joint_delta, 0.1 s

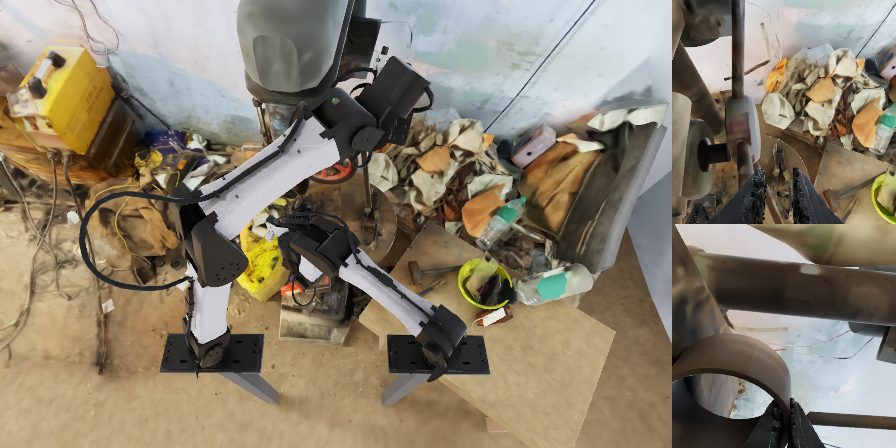R joints 50 179 93 83 56 -92, 449 79 382, 99 -11 -2, 3 8 100, 6. L joints -54 111 122 -53 -30 -24, 371 -114 827, 79 -22 -58, -27 -96 -1, 16. Camera -169 -23 1338, 51 0 -86, 1 -100 0

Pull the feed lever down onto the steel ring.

R508512522498514414494 L500500500500500500499
